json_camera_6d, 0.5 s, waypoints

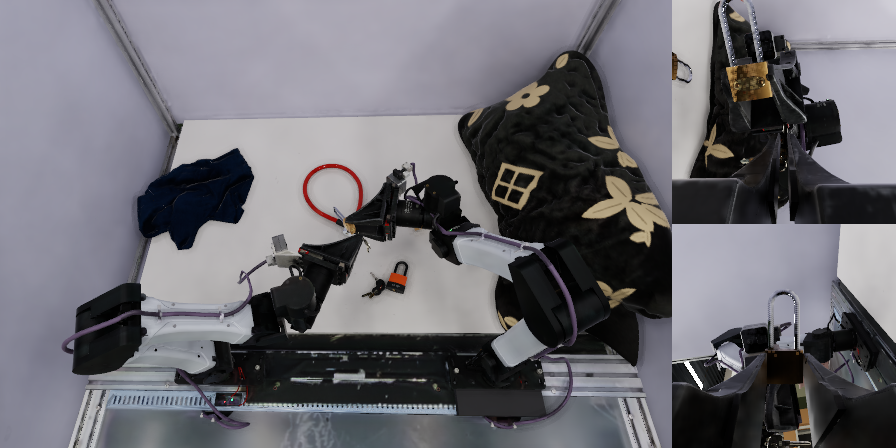R 36 -4 850, -97 -10 23, 13 58 80, 30. L 37 32 800, 38 -80 47, -1 -51 -86, 6. Camera 965, -4 -50 -87
{"right": {"position": [0.036, -0.004, 0.850], "rotation": [0.212, -0.807, 0.552, 0.127, 0.582, 0.803], "gripper": 0.030}, "left": {"position": [0.037, 0.032, 0.800], "rotation": [-0.925, -0.323, 0.201, -0.011, -0.506, -0.862], "gripper": 0.006}}

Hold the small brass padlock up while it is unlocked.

{"right": {"position": [0.036, -0.015, 0.822], "rotation": [0.186, -0.845, 0.501, 0.056, 0.518, 0.853], "gripper": 0.000}, "left": {"position": [0.045, 0.036, 0.793], "rotation": [-0.904, -0.359, 0.234, -0.023, -0.506, -0.862], "gripper": 0.000}}
